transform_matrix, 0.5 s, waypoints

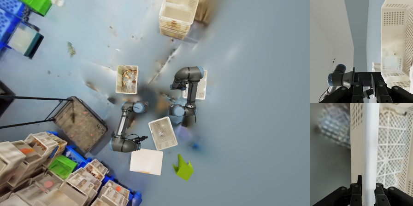R 433 -403 141, 0 -39 -92, 1 -92 39, 18. L -455 135 333, 37 -93 0, 0 0 -100, 21. Camera 85 6 1641, -1 4 -100, 9 -100 -4
right matrix: 1.000 0.012 0.005 0.433 0.013 -0.920 -0.392 -0.403 0.000 0.392 -0.920 0.141; gripper: 0.018
left matrix: -0.931 0.004 0.365 -0.455 -0.365 0.001 -0.931 0.135 -0.004 -1.000 0.001 0.333; gripper: 0.021

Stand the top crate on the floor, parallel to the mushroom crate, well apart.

right matrix: 1.000 0.003 0.005 0.433 0.005 -0.919 -0.395 -0.403 0.004 0.395 -0.919 0.137; gripper: 0.034
left matrix: -0.930 0.004 0.368 -0.455 -0.368 0.001 -0.930 0.135 -0.004 -1.000 0.000 0.333; gripper: 0.019
